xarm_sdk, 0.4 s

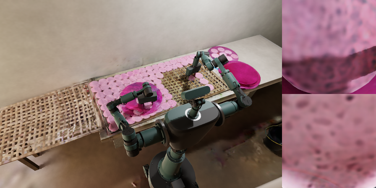R 557 -427 27, 0 0 -100, 17 -99 0, 79. L 372 120 63, 9 -14 -99, -21 -97 12, 66. Camera -396 481 1182, 61 -23 -76, -36 -93 0
right.set_servo_cartesian([557.5, -426.9, 26.7, -179.8, 0.2, 9.8])
right.set_gripper_position(783)
left.set_servo_cartesian([371.9, 120.2, 62.6, 173.3, -6.9, -11.2])
left.set_gripper_position(655)

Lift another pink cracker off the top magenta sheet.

right.set_servo_cartesian([557.5, -426.9, 38.5, -179.8, 0.2, 9.7])
right.set_gripper_position(791)
left.set_servo_cartesian([371.4, 120.0, 72.0, 173.3, -6.9, -11.2])
left.set_gripper_position(632)
